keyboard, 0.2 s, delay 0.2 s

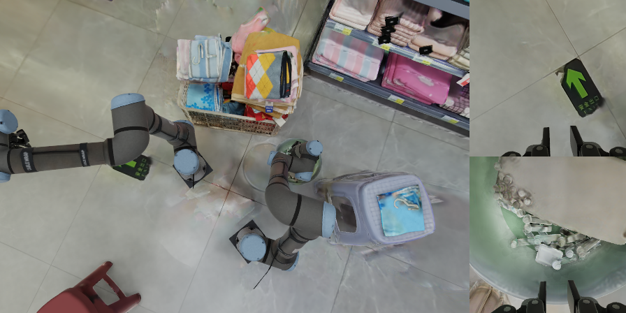R 313 1557 292, -20 98 8, -36 1 -93, 24. L -836 1076 231, 0 100 1, 78 0 62, 23. Camera 1709, 0 98 18, 100 0 0

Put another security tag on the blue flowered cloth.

R> f1 x1
